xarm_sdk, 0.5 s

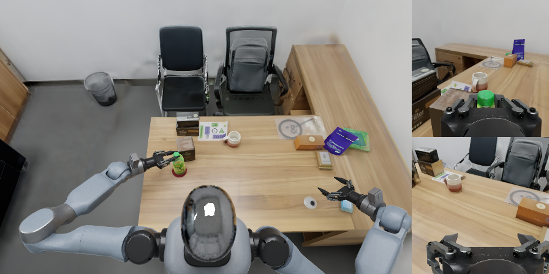R 295 -565 231, 70 41 -59, 50 -87 -1, 103. L 453 151 207, 47 -84 -29, -87 -49 2, 29. Camera -99 11 1280, 52 -1 -85, 0 -100 1
right.set_servo_cartesian([295.3, -564.9, 231.0, -179.2, -53.7, 29.3])
right.set_gripper_position(850)
left.set_servo_cartesian([453.3, 150.6, 207.2, 176.6, -73.0, -57.2])
left.set_gripper_position(236)

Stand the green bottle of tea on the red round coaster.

left.set_servo_cartesian([453.7, 151.2, 202.0, 176.6, -73.0, -57.2])
left.set_gripper_position(146)
